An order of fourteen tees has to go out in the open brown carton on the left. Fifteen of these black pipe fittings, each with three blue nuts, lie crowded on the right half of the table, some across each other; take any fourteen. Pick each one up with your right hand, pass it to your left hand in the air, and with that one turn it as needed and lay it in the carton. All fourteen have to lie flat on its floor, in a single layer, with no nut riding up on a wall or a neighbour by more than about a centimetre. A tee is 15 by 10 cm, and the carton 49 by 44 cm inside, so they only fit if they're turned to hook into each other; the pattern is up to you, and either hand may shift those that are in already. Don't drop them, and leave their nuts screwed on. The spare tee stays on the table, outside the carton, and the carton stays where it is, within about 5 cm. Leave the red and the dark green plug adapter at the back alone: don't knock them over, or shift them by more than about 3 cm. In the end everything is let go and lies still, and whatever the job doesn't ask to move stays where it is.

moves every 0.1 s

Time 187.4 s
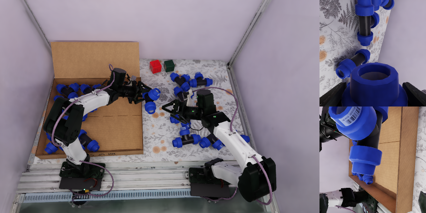C560 R522697355417548528553584511093 L501709386587545522540412525056

R503531484513485474500 L498494482511508515490
R503531483513484474500 L498493482511509515490
R504531483512483475500 L497492481510509515490
R506530482511483475500 L497492480510510514490
R507529483511482475500 L495493480509510514490
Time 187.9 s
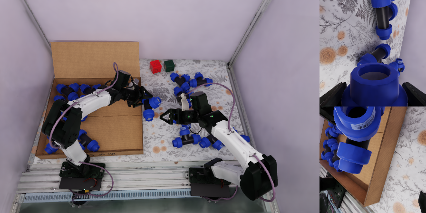C560 R522704350427564524568565535093 L500713380579559519558419513056

R507528482510481476500 L494493479509511514490
R508527482510480476500 L494493479509511514490
R510526481509480476500 L493492479509512513490
R511525481509479476500 L493492478508512513490
R512523481509478477500 L492491478508512513490
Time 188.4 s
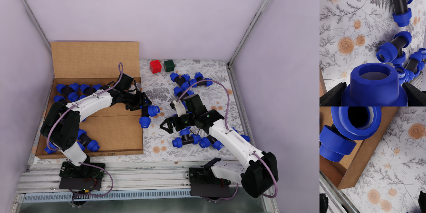C560 R523710346438576520570542558093 L498716373569571514572430499056

R513523481508477477500 L491491478507512513490
R514523481507477477500 L490491478507513512490
R514521481507477477500 L489492478506513512490
R515520481506476477500 L488492478506514512490
R516519481506476477500 L488492477506514512490
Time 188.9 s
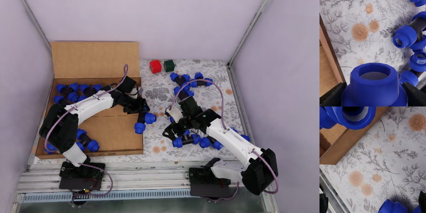C560 R526714342450585516561521576093 L496719367560579510580441487056

R517519481505476477500 L488492477506514512490
R518518481505475477500 L487491477505514512490
R519517481504475478500 L486492478505515512490
R519516482504475478500 L485492478504515512490
R520515483503475478500 L484493478504515512490
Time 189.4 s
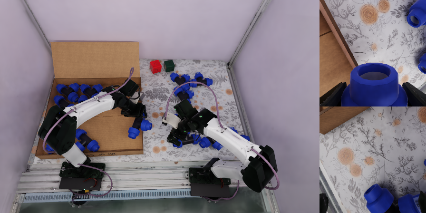C560 R529717337466593513538501592093 L492721360548588505584456469056

R520514483503474478500 L483492477503515512490
R521513484503474478500 L483492477503515512490
R522513484502474478500 L483492478503515512490
R522512484502473477500 L482493478503516512490
R522512485501474478500 L482494479502516511490
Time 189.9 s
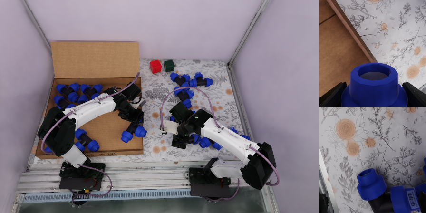C560 R533720334481597512510489599093 L488723354536593502583469453056

R521511486500476479500 L482494480502514510490
R520510487499480482500 L483493482501512509490
R518510489499483484500 L485494483500510508490
R517510490499486485500 L486497484499508507490
R516511490498487486500 L487499485499507506490
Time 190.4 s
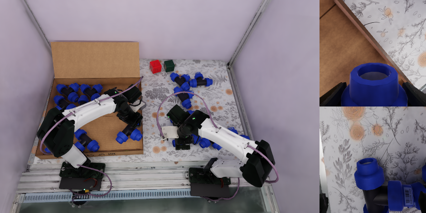C560 R536721333490599513489486598093 L485724351529596501579477443056

R516513490497488486500 L487500485498507506490
R516514489497488486500 L486502483498507507490
R516513489497490488500 L486502483497506506490
R515511488496492489500 L487501484497505506490
R515511488496495490500 L488499485497503504490
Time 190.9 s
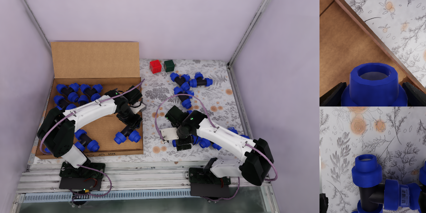C560 R537722334494599515479484597093 L484725350526597501576480439056

R515511488495496491500 L489497487497502504490
R514511487495497491500 L489497486496502504490
R514511487495497491500 L490496487497502503490
R513511488495498492500 L491496488497502503490
R511508491496498494500 L493497491497501502490
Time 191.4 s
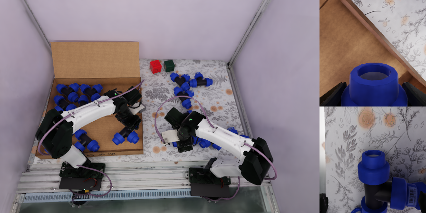C560 R539724331499599512476489596093 L482724348525597500576481438056

R506504495498499496500 L495500494497500502490
R502501498 L497502496
L499502499
hold
L501501501
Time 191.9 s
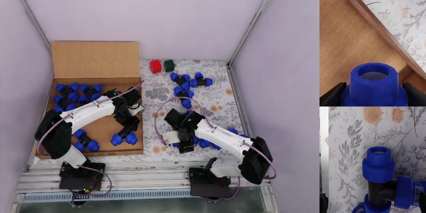C560 R540725330502599511474490596093 L481724346523597498576481438056

L501501501
L501501501
L501501501
L501501501
L502501501
L502501501
L502501500
R500503504500500501494 L504507502500501500490
R500507508500500500494 L505513503
R500515508500500500495 L505520504
R499522509 L503524502
R499526508 L502525501
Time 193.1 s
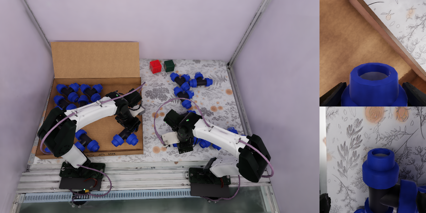C560 R541729331504600509474493596087 L481729347522598497576481438056

R498525509502499503500 L503523501
R496524511502499503500 L504523502
R496523512503500504500 L504523503
R495516511503500504500 L503517503
R495514510503500504500 L503515502
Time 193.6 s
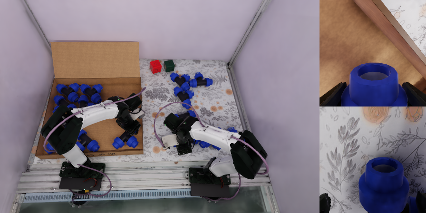C560 R541738332504600509474493596087 L481737347522598497576481438056

R495512509502500503500 L503513502
R496513509502500503500 L502514501
R498511507 L501512500
R498508507502500503500 L501511500
R497507507502500503500 L502509501
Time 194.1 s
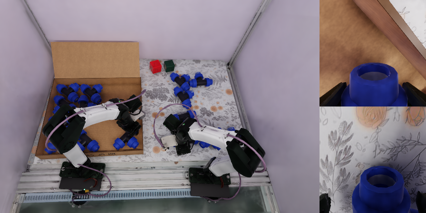C560 R541742333503599510473491596087 L482740347523597498576481438056

R498509507 L501511500
R499510506 L501512500
R499510506 L500512499
R498506506 L501509500
R498503506 L501506500
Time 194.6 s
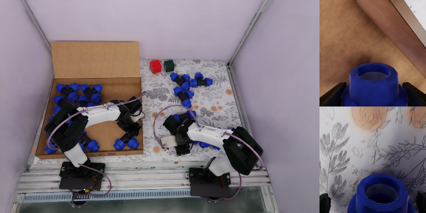C560 R541746333503599510473491596087 L482743347523597498576481438056

R498501505 L501504500
R499500505 L500503499
R499501504 L500503499
R500501504 L499503498
R500501503 L499502498
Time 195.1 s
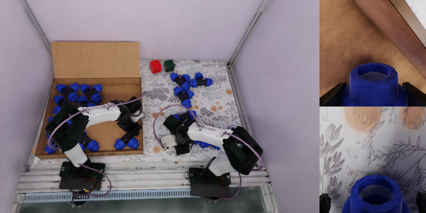C560 R540746334502599511474490596087 L482744348523597498576481438056

hold
hold
hold
hold
R500500499499500500460 L500501499500501500514
